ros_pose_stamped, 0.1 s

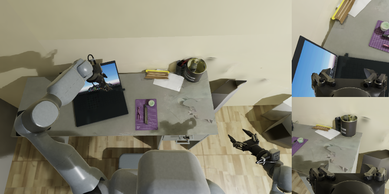R 288 -462 233, 75 29 -60, 35 -94 -2, 89. L 604 254 199, 26 -29 -92, -90 -42 -12, 88. Camera 47 17 1242, 41 1 -91, 1 -100 -1
right_pose: {position: {x: 0.2876, y: -0.4618, z: 0.2330}, orientation: {x: -0.879, y: -0.157, z: -0.441, w: 0.088}}
right_gripper: {position: 0.0894}
left_pose: {position: {x: 0.6045, y: 0.2544, z: 0.1994}, orientation: {x: 0.820, y: -0.536, z: 0.191, w: 0.053}}
left_gripper: {position: 0.0880}

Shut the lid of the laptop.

left_pose: {position: {x: 0.6117, y: 0.2815, z: 0.2118}, orientation: {x: 0.814, y: -0.548, z: 0.186, w: 0.049}}
left_gripper: {position: 0.0889}
